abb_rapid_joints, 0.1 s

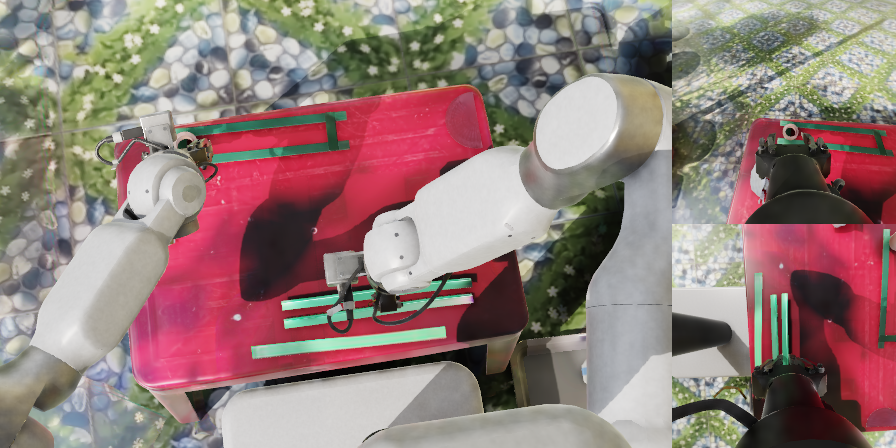R joints 32 80 -119 101 83 -29 3, 321 -58 26, -1 5 -100, 100 0 -1, 13. L joints 27 -55 24 -81 -90 34 -50, 591 221 47, 50 4 -86, 9 -100 0, 60. Camera 120 35 1357, 23 -3 -97, -14 -99 0
T_ROB_R: MoveAbsJ [32.1,79.6,-118.9,100.8,83.3,-29.4,3.0], vmax, fine, tool0;
T_ROB_R: g_MoveTo 13.4;
T_ROB_L: MoveAbsJ [27.3,-55.4,24.1,-81.1,-89.5,34.0,-49.7], vmax, fine, tool0;
T_ROB_L: g_MoveTo 60.4;

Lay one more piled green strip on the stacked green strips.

T_ROB_R: MoveAbsJ [31.5,79.2,-119.1,103.0,83.3,-29.1,5.8], vmax, fine, tool0;
T_ROB_R: g_MoveTo 0.0;
T_ROB_L: MoveAbsJ [27.0,-56.8,25.0,-78.6,-88.2,33.2,-48.3], vmax, fine, tool0;
